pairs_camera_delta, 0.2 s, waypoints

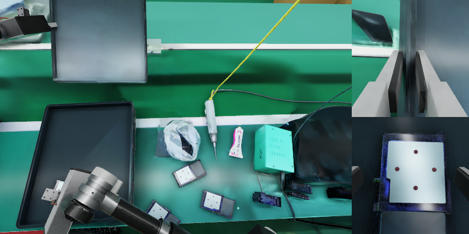R -345 239 557, -58 22 78, 21 -89 41, 71. L -431 -318 626, 27 -51 82, 95 -2 -33, 9. Camera 741, 4 -42 -91

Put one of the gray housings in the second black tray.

R: position x=+5 y=-6 z=-8 rotation rx=-0.1 ry=-0.5 rz=+0.4 grip=+1 | L: position x=+0 y=+0 z=+0 grip=-9
